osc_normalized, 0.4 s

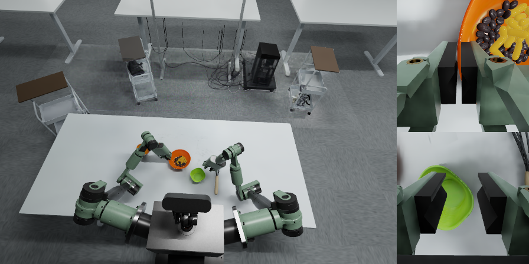R 378 -98 119, 18 24 -95, -29 -91 -28, 26. L 464 182 61, 6 -29 -96, -1 -96 29, 3. Camera -187 -33 1391, 55 1 -83, 5 -100 2

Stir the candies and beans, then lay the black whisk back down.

[-0.283, -0.319, -0.088, -0.382, -0.027, 0.309, -0.36, 0.000, 0.000, 0.000, 0.000, 0.000, 0.000, 1.00]
